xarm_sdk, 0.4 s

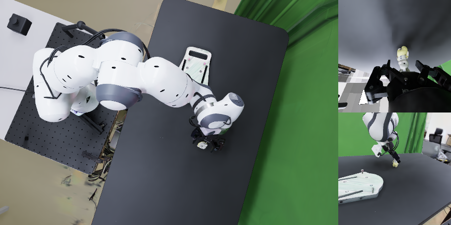R 611 -15 53, -4 -63 -78, 100 -8 1, 88. Camera 435 10 1187, -3 6 -100, 93 37 0
arm.set_servo_cartesian([611.4, -15.5, 52.5, 179.4, 39.1, 85.0])
arm.set_gripper_position(850)

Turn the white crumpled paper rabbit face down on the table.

arm.set_servo_cartesian([608.9, -14.3, 56.6, 179.4, 38.6, 85.0])
arm.set_gripper_position(846)
